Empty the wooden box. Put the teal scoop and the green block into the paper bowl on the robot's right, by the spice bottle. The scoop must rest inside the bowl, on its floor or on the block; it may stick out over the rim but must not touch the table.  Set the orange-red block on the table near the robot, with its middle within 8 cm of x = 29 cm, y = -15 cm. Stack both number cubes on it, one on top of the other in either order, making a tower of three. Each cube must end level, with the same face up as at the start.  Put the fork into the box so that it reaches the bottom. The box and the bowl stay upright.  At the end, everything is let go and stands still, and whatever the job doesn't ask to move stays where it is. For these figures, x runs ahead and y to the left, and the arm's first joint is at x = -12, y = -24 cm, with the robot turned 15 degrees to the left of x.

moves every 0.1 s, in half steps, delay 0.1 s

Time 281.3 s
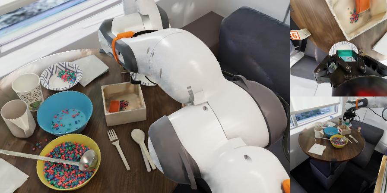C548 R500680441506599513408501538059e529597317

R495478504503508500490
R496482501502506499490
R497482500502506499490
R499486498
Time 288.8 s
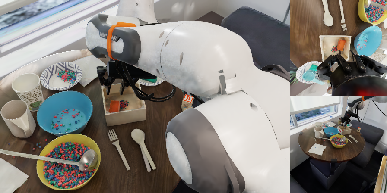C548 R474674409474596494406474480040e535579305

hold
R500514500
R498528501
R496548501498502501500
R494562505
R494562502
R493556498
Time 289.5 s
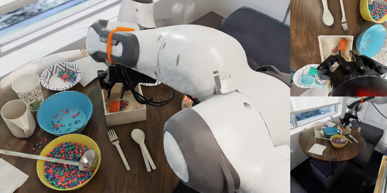C548 R473682410474596493405473482040e534582307

R492538496
R491524492
R491512492
R492508489
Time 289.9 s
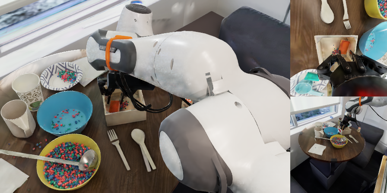C548 R472686410474596493405473482040e533583309

R494506489
R496506491
R497506490
R497506490
R499512488
R500516490
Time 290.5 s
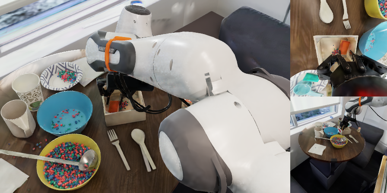C548 R472687410474596493405473482040e533584309

R502518489
R501518492
R502512493
R501508494
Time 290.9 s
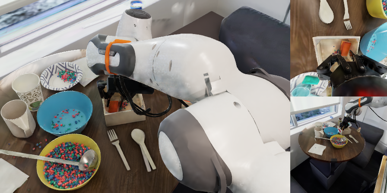C548 R472690409474596493405473482040e533584309

R501504494
R499502496
R499500496
R499500496
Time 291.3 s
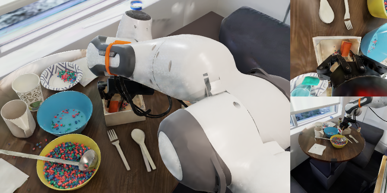C548 R472690409474596493406473482040e533584309

R501500494
R501498494
R502496496
R502494496
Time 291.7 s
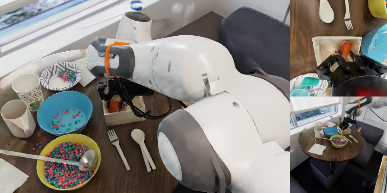C548 R472691408474596494406473481040e532584309

R502494496
R502494496
R503496498
hold
hold
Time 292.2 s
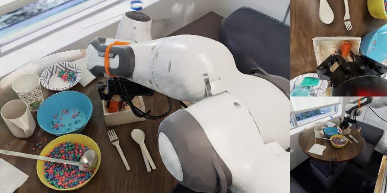C548 R472690408474596494406473481040e533583308

hold
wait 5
R504500502501500494500
R512500503502500489500
R518500504504500479500
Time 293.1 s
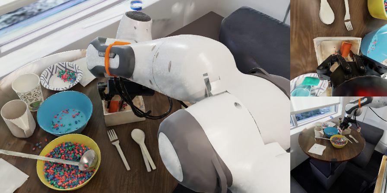C548 R473690408474596494405474481040e532583308

R524498505505500471500
R524496505507502462500
R521494504506504458500
R516494505505504464500
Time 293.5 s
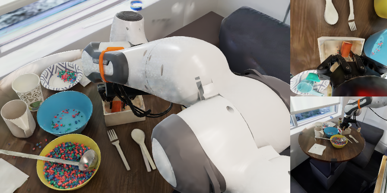C548 R475690408487599497403487479040e529583306

R513494508503506470500
R511498512503506480500
R512502513502506486500
R511504514502504489500
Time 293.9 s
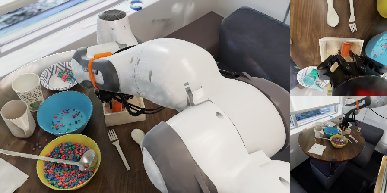C548 R476689408496600499402496479040e527583305

R510506513500504490500
R506506511500504490500
R503506510500504493500
R499506508499504496460
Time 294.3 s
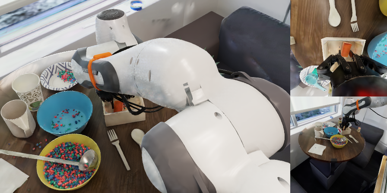C548 R477689409500600499402500480038e526584306

R496504505499502498460
R497502502500500500464
R498502501500500500471
R499502498500500500471
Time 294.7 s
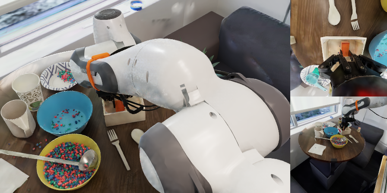C548 R477689409501600499402500481029e526585306

R500502497500500500471
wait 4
R502484496
R506466495
R509432498
R511398502
R514370489
R516356475
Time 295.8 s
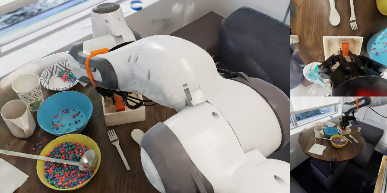C548 R477681410501600499402501480029e527582304

R529396423
R539442375
R548484331
R551508306
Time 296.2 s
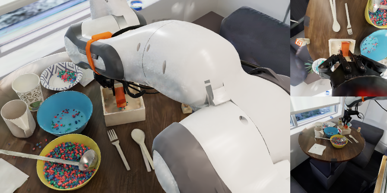C548 R480669400502600498402501481029e532573296

R555514295
R559512290
R562508290505500506490
R562506290505500506490
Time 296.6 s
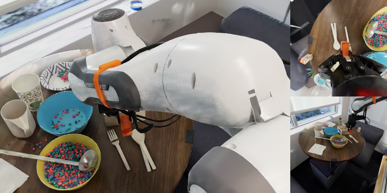C548 R487674370504600497402503481029e543561278

R557510304506500508490
R552514317506500508490
R538538368506500508490
R524562416506500508490
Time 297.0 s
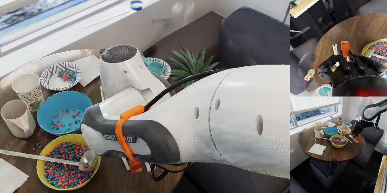C548 R493679346503600497402502480029e552556265

R515568456506500508490
R509566478505502506490
R506550488504502505490
R502536493504502505490
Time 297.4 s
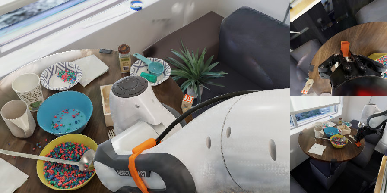C548 R496688341502600498402502480029e554556263

R500520500504502505490
R497506502504502505490
R496500505504502505490
R495500504504502505490
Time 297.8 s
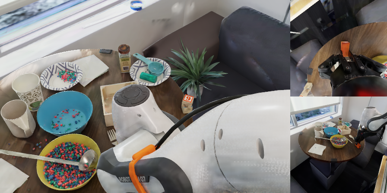C548 R496690341502600498402502480029e553556264

R495500504
R495500504
hold
hold
hold
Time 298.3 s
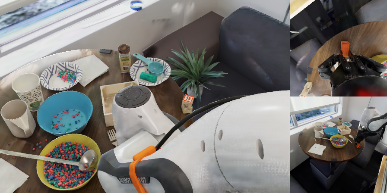C548 R495690341501600499402501480029e553556264

hold
hold
R500498497498500501523
R500498497498500501523
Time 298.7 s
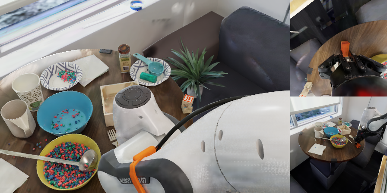C548 R495690341501600500402501480033e553556264

R500498497498500501523
R499498498498500501515
R497496500501500502505
R497494500
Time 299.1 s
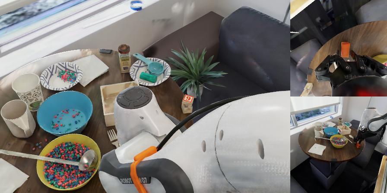C548 R496691341500600499402500481052e553556264

R498494501
R500496500
hold
hold
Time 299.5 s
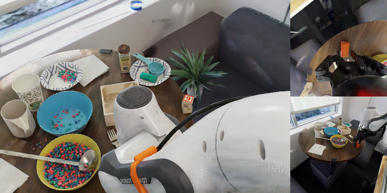C548 R495690341500600500402500481052e554556263

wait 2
R503484498
R504470495
R506432495
R511400494
R529396531498506497500
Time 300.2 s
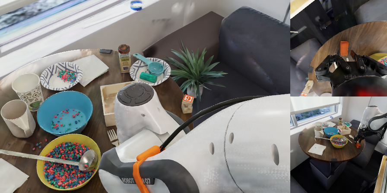C548 R495682341499600500402499481052e557555260

R545406569498512497500
R567438612498524497500
R585468642498530494500
R591488657497534492500
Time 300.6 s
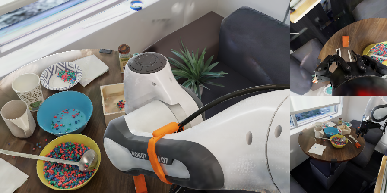C548 R504671354497600501400497494052e560555260

R589500664494536492500
R584506667494536492500
R581508670492536493500
R578508669492536493500
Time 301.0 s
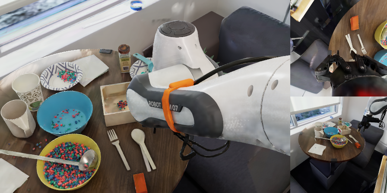C548 R516669373497600502401497511052e556556268

R577508668492536493500
R571510657494534495500
R566510646494532495500
R553512623494528495500
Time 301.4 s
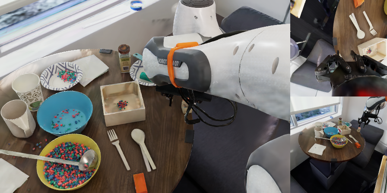C548 R528668395498600502404497529052e550560281

R543514606492524496500
R528514579492518496500
R519514561492514496500
R510516540494508495500
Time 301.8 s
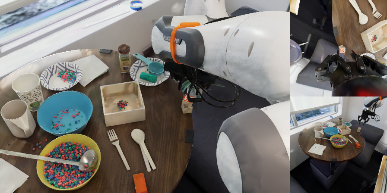C548 R534667407498600502407497538052e547565290

R505516524494506495500
R504516515495504496500
R503514510493504498500
R503514508493504498500
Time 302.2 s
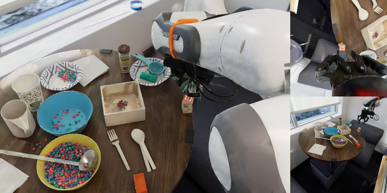C548 R534667409498600502408498538052e546567293

R503514508493504498500
R503514508495504496500
R502512506
R501508504
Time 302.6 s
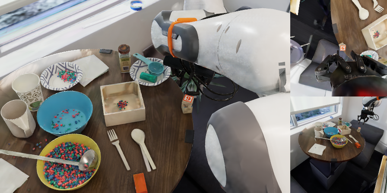C548 R534669410500600499408500540052e546568295

hold
hold
R498496497
R498496497
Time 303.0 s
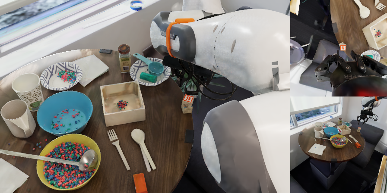C548 R534670410500600499409501540052e545568296

R499496496
R499498496
R501498494
R501498494
R501498494
R501498494
R501498494
R501498494
R501500494
R502500496
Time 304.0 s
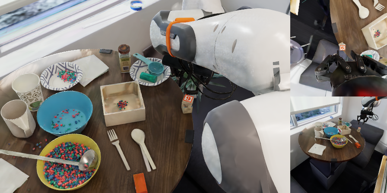C548 R534669410500600499408500540052e545568295

R502500496
hold
hold
hold
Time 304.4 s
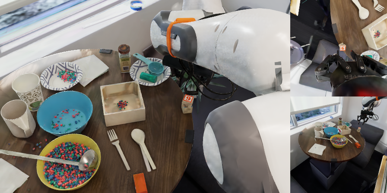C548 R534669409500600499409500540052e545568295

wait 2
R501514504
R502526506
R502550509
R502572513503502500500
R501582514
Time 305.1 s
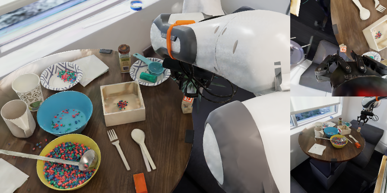C548 R534674408500600498409501540052e545569296

R501582514
R498566514
R495548514
R494530515
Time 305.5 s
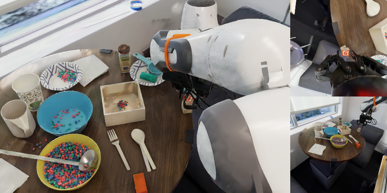C548 R535683408501600498409502541052e544570298

R494518515
R494512515
R496510515
R495510514
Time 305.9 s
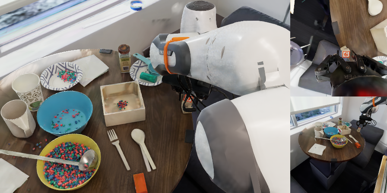C548 R535684408501600498409502541052e544571298

R495510514
R497510512502500503460
R499508508501500502460
R500506507500498500460
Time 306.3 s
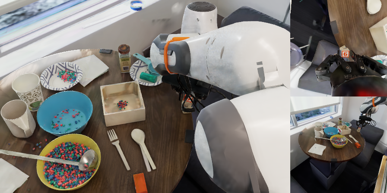C548 R534685409500600499409500542038e544571299

R501502504500498500462
R501500504500498500470
R501500504500498500470
R501500504500498500470
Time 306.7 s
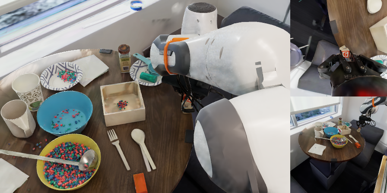C548 R534685409499600499409500542031e544571299

R501500504
hold
hold
hold
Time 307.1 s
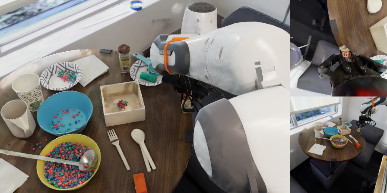C548 R534685409499600500409500541031e544571299

R502482496
R503464490
R488440461499496498490
R473420425497490500490
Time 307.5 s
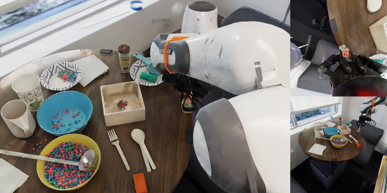C548 R534682410499600500409499541031e544569297

R448430379497476500490
R432446338498464497490
R423468310498456497490
R419482298500452497490
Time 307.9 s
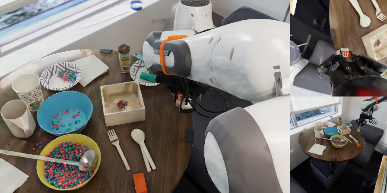C548 R522676393499600498403500526031e547563286

R421488299502450499490
R425490301504450499490
R427490304504450499490
R428488309506450501490
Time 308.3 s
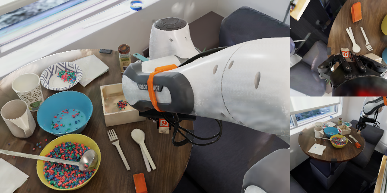C548 R510676370500600497400500505031e551558273

R435490321506452501490
R441494336507456500490
R459512370507470500490
R472528401507482500490
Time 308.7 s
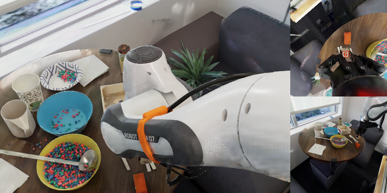C548 R497677347500600496401499483031e556555262

R490532434507492500490
R502530456506498498490
R507516472506502498490
R507504482506504498490
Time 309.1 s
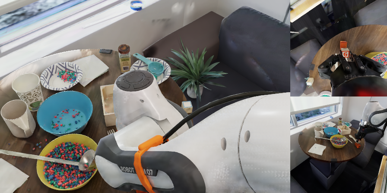C548 R495682340500600497402499479031e557555260

R505496486506504498490
R504494489506504498490
R504494489506502498490
R504494489506502498490
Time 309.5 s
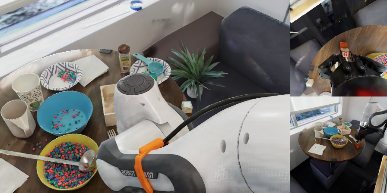C548 R496683340500600497402499479031e558555259

R504494489
R503492490
R502494493
R503496498
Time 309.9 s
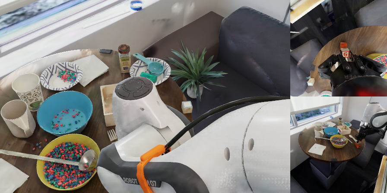C548 R496682338500600499402500480031e559555258

hold
hold
R500502503
R500502503
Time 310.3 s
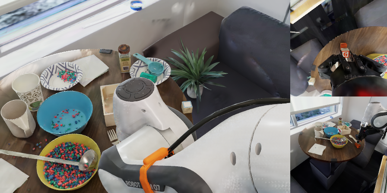C548 R496682338500600500402500480031e559555257

R500502503
R500502503
R500502503
R500502503
R500502503
R500502503
R500502503
R500502503
R500502503
R498502504
R498500504
R498500504
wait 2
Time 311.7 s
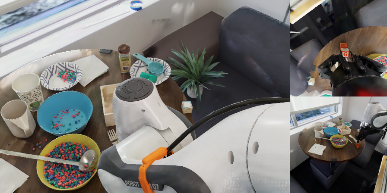C548 R496682338500600500402500480031e559555258

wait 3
R500506500
R500512500
R498514501
R500516500
